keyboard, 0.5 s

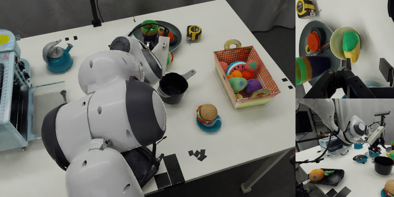R 25 818 753, 31 77 56, -12 61 -78, 52. Camera 926, 0 82 57, 100 0 0

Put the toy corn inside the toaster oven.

-
